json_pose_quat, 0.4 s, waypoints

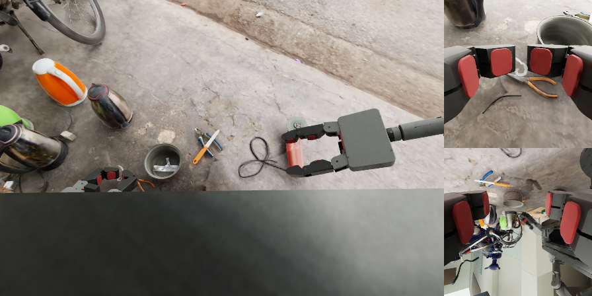R 426 -246 254, 1 85 -53, -100 2 1, 106. L 415 404 118, 75 -20 -64, -29 -96 -3, 2. Base. Camera 139 1 956, 41 -1 -91, -1 -100 0
{"right": {"position": [0.426, -0.246, 0.254], "rotation": [0.344, -0.612, 0.624, 0.342], "gripper": 0.106}, "left": {"position": [0.415, 0.404, 0.118], "rotation": [0.047, 0.894, -0.138, 0.424], "gripper": 0.002}, "base": [0.000, 0.000, 0.000]}

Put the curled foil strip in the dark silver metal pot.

{"right": {"position": [0.426, -0.247, 0.252]}, "left": {"position": [0.421, 0.386, 0.122], "rotation": [0.045, 0.903, -0.148, 0.400], "gripper": 0.000}}
